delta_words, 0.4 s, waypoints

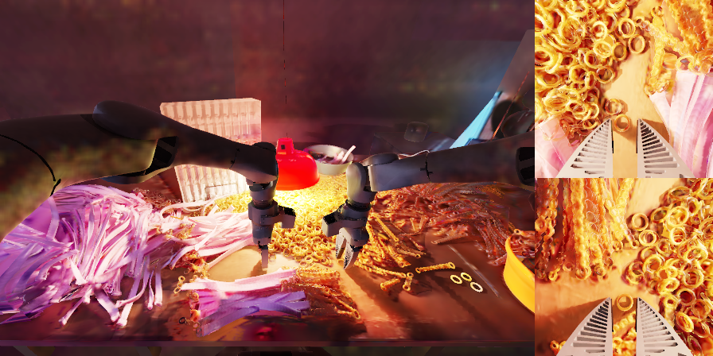R 257 610 493, 0 100 0, -24 0 97, 39. L -10 606 496, 0 100 -1, 8 -1 -100, 40. Base. Camera 626, 0 50 86, 100 0 0

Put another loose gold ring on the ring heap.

R left 2 away 3 tipaway 0 close 2 L down 4 near 1 tipaway 0 close 1 B500500500
